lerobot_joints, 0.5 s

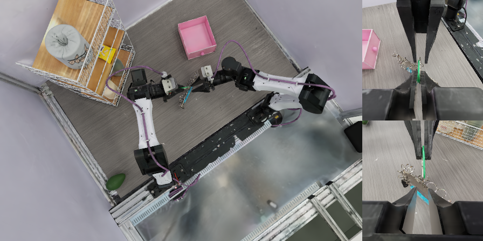R joints 29 73 36 18 -38 -11, 274 -43 163, 36 90 -26, 93 -38 -1, 23. L joints -23 110 93 -61 76 76, 295 10 204, -34 -91 -24, -94 34 2, 3. Camera 90 154 1181, 9 -6 -99, -58 -81 0
{"right_j1.pos": 28.8, "right_j2.pos": 73.1, "right_j3.pos": 35.8, "right_j4.pos": 18.4, "right_j5.pos": -37.6, "right_j6.pos": -11.4, "right_grip.pos": 27, "left_j1.pos": -22.8, "left_j2.pos": 109.8, "left_j3.pos": 93.3, "left_j4.pos": -60.9, "left_j5.pos": 75.6, "left_j6.pos": 75.9, "left_grip.pos": 4}

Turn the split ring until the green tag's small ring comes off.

{"right_j1.pos": 28.7, "right_j2.pos": 73.1, "right_j3.pos": 36.4, "right_j4.pos": 17.8, "right_j5.pos": -37.3, "right_j6.pos": -11.6, "right_grip.pos": 28, "left_j1.pos": -22.8, "left_j2.pos": 109.8, "left_j3.pos": 93.3, "left_j4.pos": -61.0, "left_j5.pos": 75.6, "left_j6.pos": 75.9, "left_grip.pos": 0}
